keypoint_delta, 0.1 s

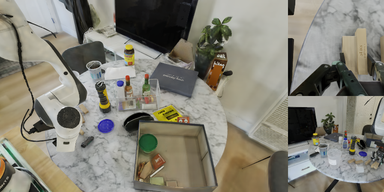R -363 713 415, -39 87 30, 61 0 79, 38. Camera 743, 1 71 71, 100 -2 0

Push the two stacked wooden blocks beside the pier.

R506510504524500530477500469
